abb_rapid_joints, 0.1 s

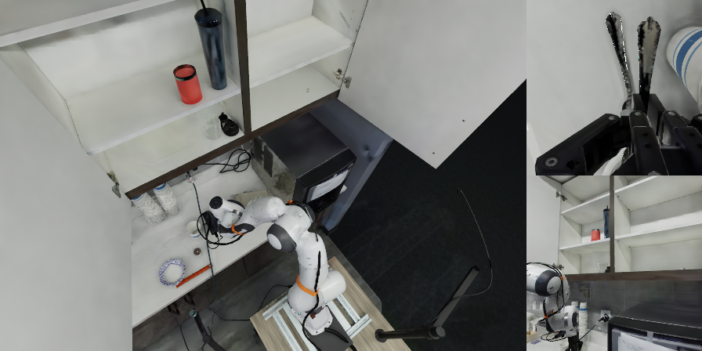R joints -10 30 26 -115 -32 141 131, 598 146 98, 8 -10 -99, 99 -6 9, 10. Camera -36 291 1530, 47 -30 -83, -53 -85 0
MoveAbsJ [-9.9,29.7,25.9,-115.0,-32.2,141.5,131.5], vmax, fine, tool0;
g_MoveTo 10.2;

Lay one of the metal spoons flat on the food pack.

MoveAbsJ [-13.1,25.8,25.5,-117.9,-30.7,141.5,129.6], vmax, fine, tool0;
g_MoveTo 0.2;
